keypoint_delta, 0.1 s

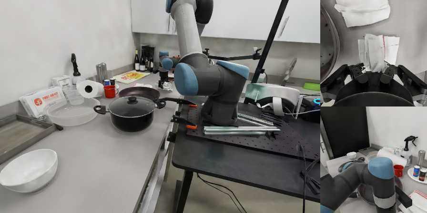R 56 389 1126, 7 99 13, 47 -15 87, 50. Camera 444, 3 46 89, 100 -6 0

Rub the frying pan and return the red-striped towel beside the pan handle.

R498507498517494531480506462
